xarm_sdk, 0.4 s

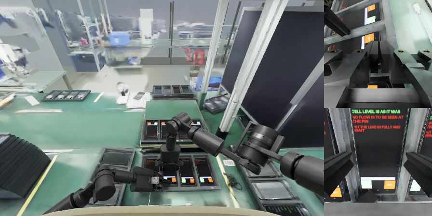R 497 -44 21, 1 0 -100, 2 -100 0, 77. L 415 -26 32, 18 -72 -67, -95 4 -30, 3. Base. Camera 113 0 753, 80 0 -61, 0 -100 0
right.set_servo_cartesian([496.9, -43.5, 20.8, 179.7, -0.4, 1.2])
right.set_gripper_position(840)
left.set_servo_cartesian([414.8, -25.7, 32.4, -155.8, -43.1, -109.3])
left.set_gripper_position(36)
base.move(0.0, 0.0, 0.0)

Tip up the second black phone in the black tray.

right.set_servo_cartesian([496.7, -43.7, 20.9, 179.7, -0.4, 1.1])
right.set_gripper_position(846)
left.set_servo_cartesian([417.6, -26.0, 33.5, -155.6, -42.9, -109.3])
left.set_gripper_position(47)
